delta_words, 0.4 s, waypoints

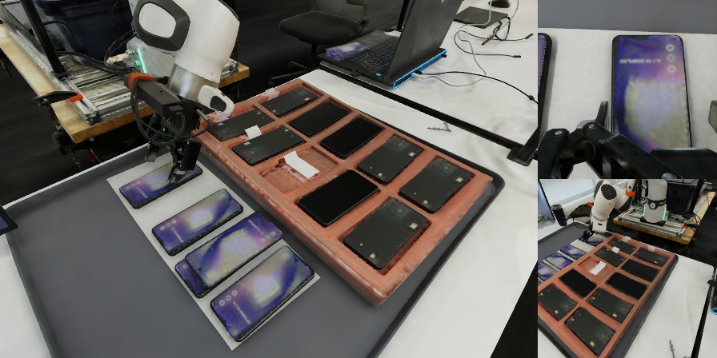R -220 437 472, -41 82 -39, -69 0 72, 88. Camera 466, 1 69 72, 100 -2 0

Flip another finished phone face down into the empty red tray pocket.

R left 2 down 13 near 10 tipaway 0 open 1
